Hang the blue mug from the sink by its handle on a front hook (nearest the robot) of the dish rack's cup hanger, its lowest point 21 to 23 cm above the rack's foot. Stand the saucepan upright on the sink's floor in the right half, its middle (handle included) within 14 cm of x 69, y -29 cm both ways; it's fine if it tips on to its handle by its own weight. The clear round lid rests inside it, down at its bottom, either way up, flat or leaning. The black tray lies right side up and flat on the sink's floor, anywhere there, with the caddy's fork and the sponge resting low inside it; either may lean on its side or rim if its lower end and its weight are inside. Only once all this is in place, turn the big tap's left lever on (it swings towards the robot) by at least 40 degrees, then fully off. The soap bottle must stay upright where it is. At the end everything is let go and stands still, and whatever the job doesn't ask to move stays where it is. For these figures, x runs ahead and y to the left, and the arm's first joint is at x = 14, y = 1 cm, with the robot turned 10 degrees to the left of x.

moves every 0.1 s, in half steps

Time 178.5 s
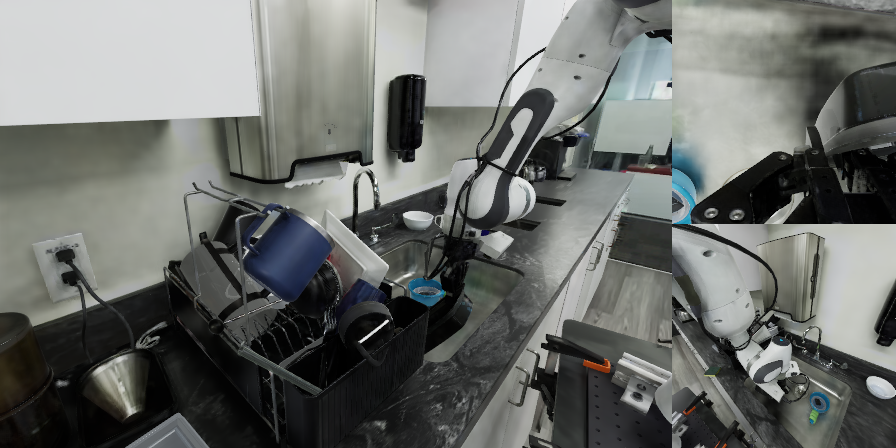C520 R572619431495600492437491423014e619461386

R473492522496448500490
R471496522496448500490
R469502522496448504490
R467508522494450506490
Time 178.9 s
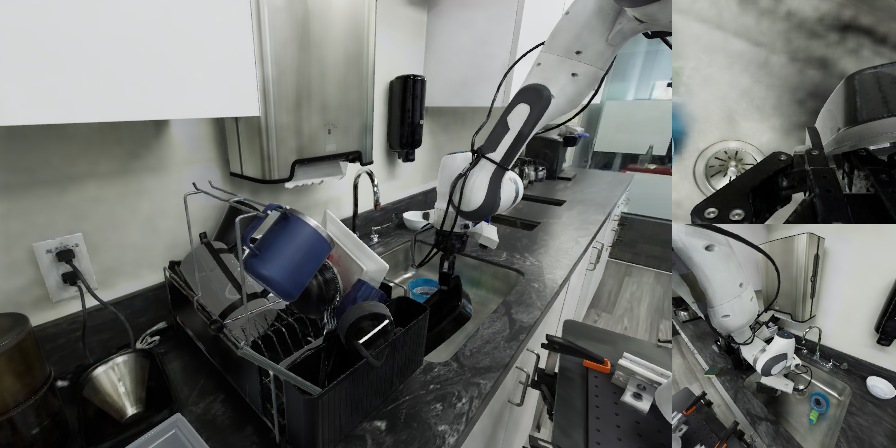C520 R568616434497600491463491407014e620461387

R467512522493450510490
R467516522493452512490
R467520522491452517490
R467524520489454521490
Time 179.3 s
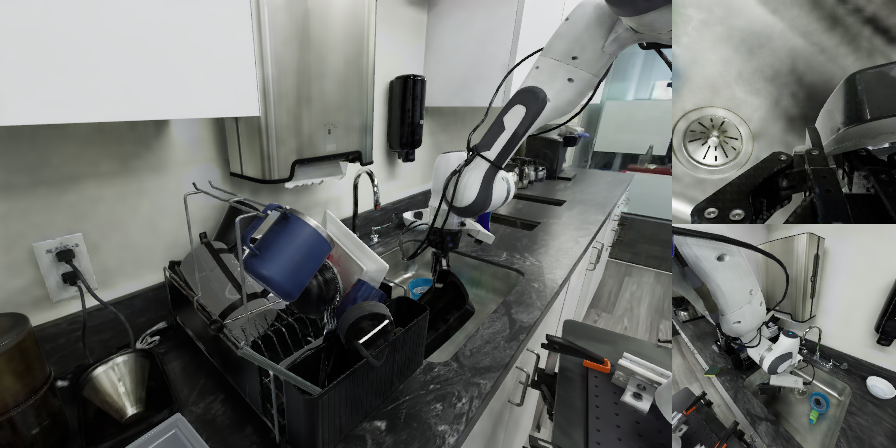C520 R564617437493599488489488401014e623465391

R467528520486454525490
R469532518484456527490
R467536518482458531490
R465536516482462533490
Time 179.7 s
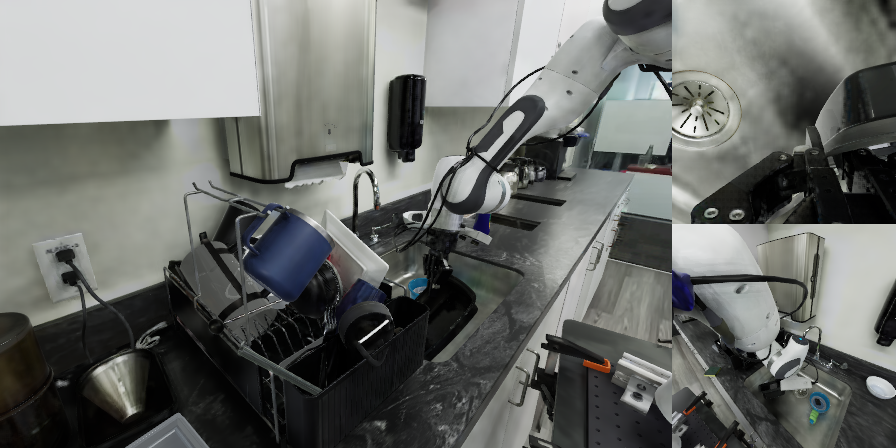C520 R562620440485597480514482403014e631472397

R461536515480462535490
R459536515480464535490
R457534515478464537490
R457534515478464537490
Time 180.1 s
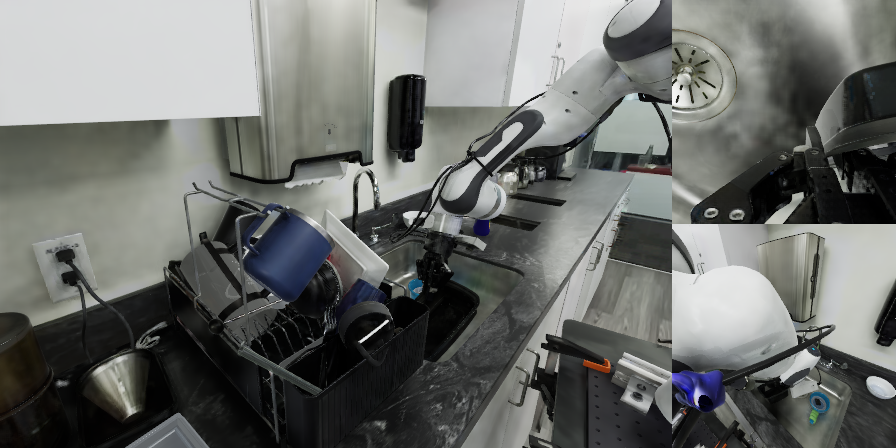C520 R560624442477592469536479409014e639483404

R455532515479464539490
R455532515479464539490
R453532515479464539490
R453532515477466540490
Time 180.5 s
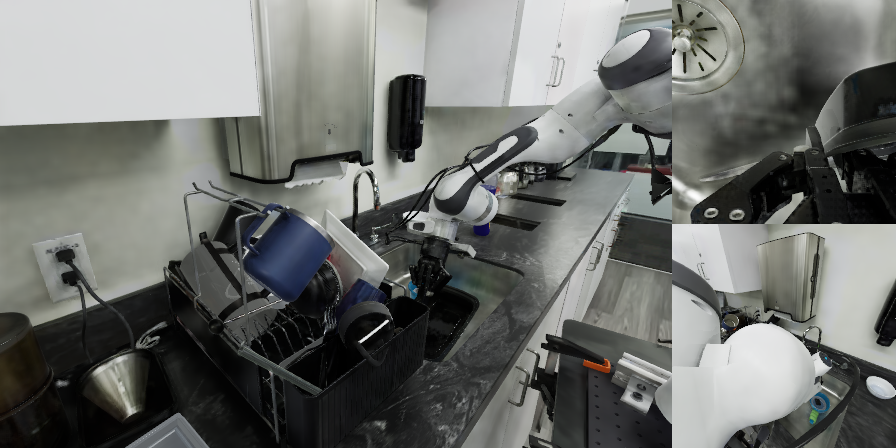C520 R557629443471585457557479421014e643497409

R455544513478470535490
R457558511480476533490
R462548506484486525490
R466550502487494517490
